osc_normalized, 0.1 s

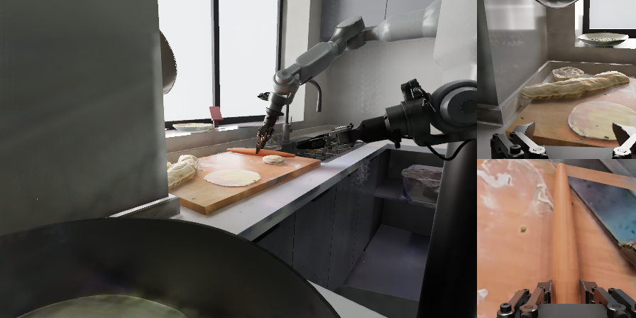R 643 -244 44, 34 -5 -94, -13 -99 0, 32. L 413 218 157, 95 -12 -28, -13 -99 -1, 89. Camera 361 830 253, 32 -92 -22, -94 -33 0

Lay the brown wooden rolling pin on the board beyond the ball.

[-0.001, -0.004, 0.000, 0.000, -0.001, -0.009, 1.00, 0.000, 0.000, 0.000, 0.000, 0.000, 0.000, -1.00]
